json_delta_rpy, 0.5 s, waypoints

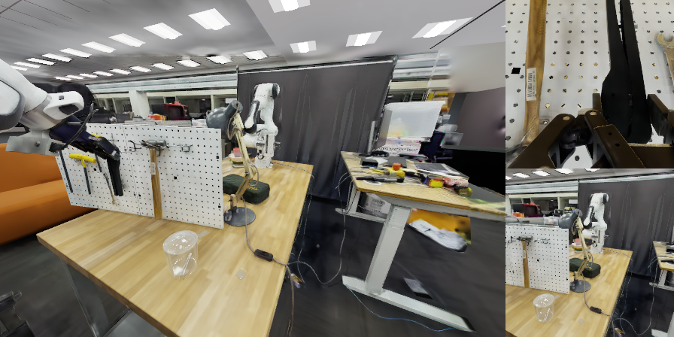R 480 275 309, 64 19 -74, -29 96 0, 47. Camera 244 -421 451, 83 46 -30, 49 -87 2

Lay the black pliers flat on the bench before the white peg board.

{"arm": {"position": {"x": -16.1, "y": -5.4, "z": 1.0}, "rotation": {"roll": -0.1, "pitch": -0.1, "yaw": -0.1}, "grip": 0.08}}
